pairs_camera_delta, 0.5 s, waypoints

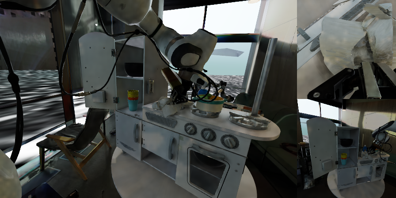R 133 24 635, -20 73 65, -24 -68 69, 10. Camera 660, 3 -97 -24

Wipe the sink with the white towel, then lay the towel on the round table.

position x=-25 y=-27 z=+18 rotation rx=+1.3 ry=+0.1 rz=-1.1 grip=-10
